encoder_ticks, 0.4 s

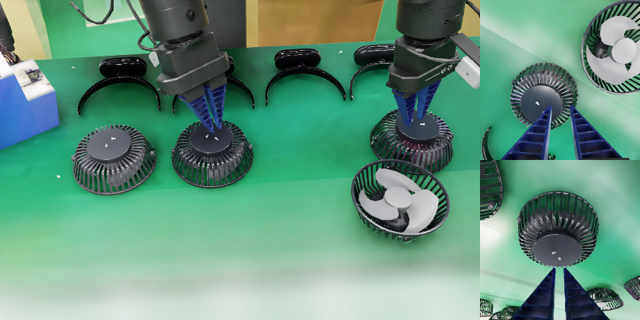R joints -38 -18 35 -102 -25 88 106, 407 -16 81, 28 18 -94, -58 81 -2, 13. L joints -46 61 -44 -93 58 79 20, 431 314 92, 22 12 -97, 51 -86 1, 28. Camera 972 -6 624, -67 4 -75, 7 100 -1
1613,1838,2450,887,1760,3047,3251,13,1521,2744,1549,987,2704,2952,2274,28

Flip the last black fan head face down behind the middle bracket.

1594,1815,2471,881,1737,3042,3279,13,1335,2567,1509,1325,2708,2923,2516,58
